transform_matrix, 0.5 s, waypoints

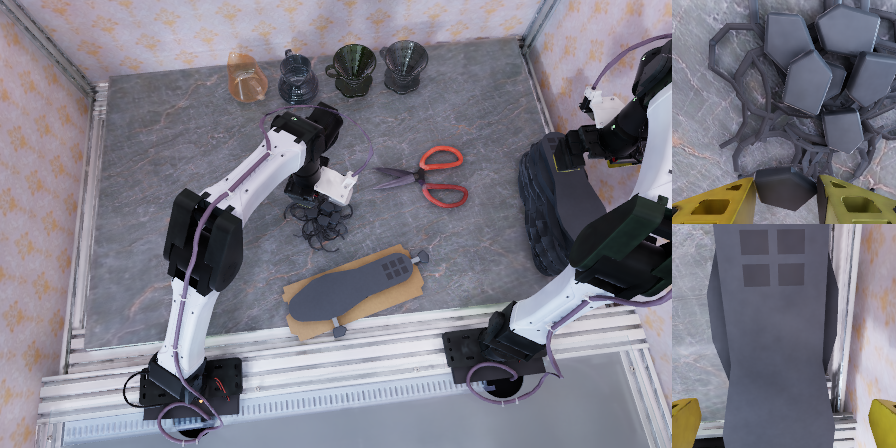R 291 -490 200, 1 -4 -100, -6 -100 4, 80. L 366 32 50, 1 -1 -100, -91 42 -2, 28. Camera -4 3 878, 33 -2 -94, -11 -99 -2
right matrix: 0.998 -0.058 0.007 0.291 -0.057 -0.997 -0.043 -0.490 0.010 0.042 -0.999 0.200; gripper: 0.080
left matrix: -0.418 -0.908 0.014 0.366 -0.909 0.418 -0.006 0.032 -0.001 -0.015 -1.000 0.050; gripper: 0.028

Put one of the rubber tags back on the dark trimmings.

right matrix: 0.998 -0.057 0.008 0.291 -0.057 -0.997 -0.043 -0.490 0.011 0.042 -0.999 0.200; gripper: 0.081
left matrix: -0.402 -0.916 -0.009 0.361 -0.916 0.402 0.004 0.031 -0.001 0.010 -1.000 0.030; gripper: 0.024
